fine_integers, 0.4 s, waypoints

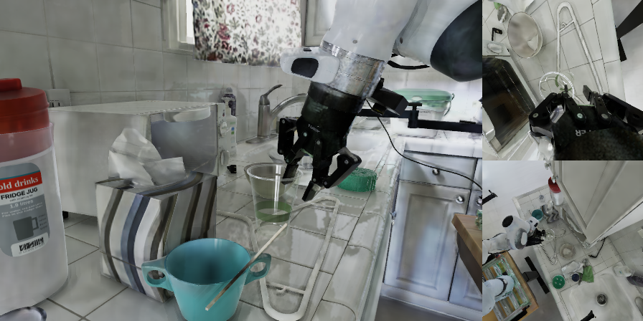R 464 115 97, 30 -18 -94, -81 47 -35, 39. Camera 405 610 257, 29 -93 -24, -95 -31 2
46433,11507,9672,-14582,25448,-4643,3937

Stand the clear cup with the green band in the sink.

47468,11183,7575,-14564,25473,-4583,3961
